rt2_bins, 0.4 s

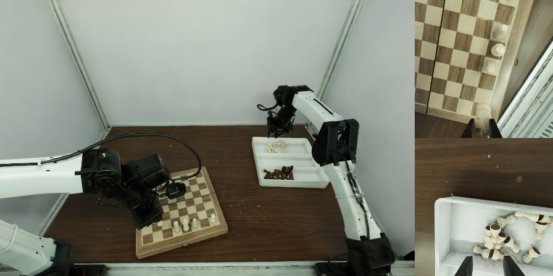R 532 -295 93, 21 13 -97, 6 -99 -12, 32. L 114 149 135, 15 -23 -96, -87 -49 -2, 14. Camera -177 6 656, 78 0 -63, -1 -100 -1

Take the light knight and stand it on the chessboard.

0 128 128 126 129 127 128 166 127 130 116 129 130 129 255
